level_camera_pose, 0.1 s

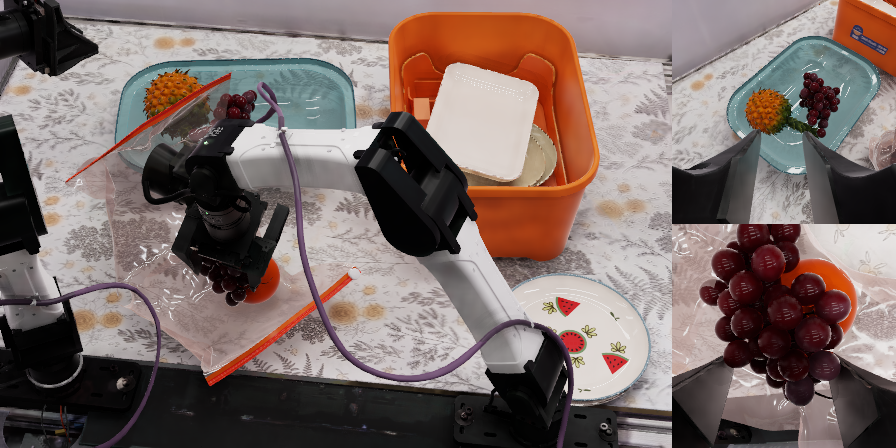R -145 1077 882, 4 94 34, 95 8 -32, 78. L -335 855 1101, 73 19 66, 67 -2 -74, 34. Camera 1145, 0 74 67, 100 0 0
R464769471504594534595508468078 L416714525573519566567498426034

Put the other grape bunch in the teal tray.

R465757469504594534595507469037 L416714525573519566567498426033
